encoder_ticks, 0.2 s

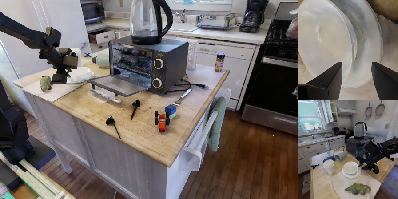R joints 30 98 66 -21 0 90, 380 219 76, 51 29 -81, -70 -41 -59, 29. Camera -83 -542 419, 71 44 -55, 51 -86 -2
2387,3165,2796,1803,2045,3068,29

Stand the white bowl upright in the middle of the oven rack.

2384,3189,2801,1822,2045,3065,30
